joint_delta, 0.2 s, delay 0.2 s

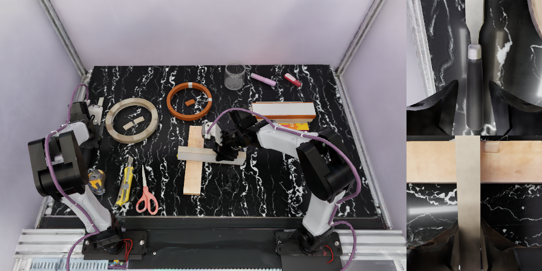R joints 32 104 62 -19 -36 -45, 292 -25 51, 2 71 -70, 100 -4 -1, 22. L joints 17 102 57 -14 -9 24, 352 463 27, 43 30 -85, 1 -94 -33, 44. Camera -174 7 949, 52 2 -85, 1 -100 -2

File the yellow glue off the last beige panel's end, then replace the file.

R500500500500500500478 L501508490525498499501
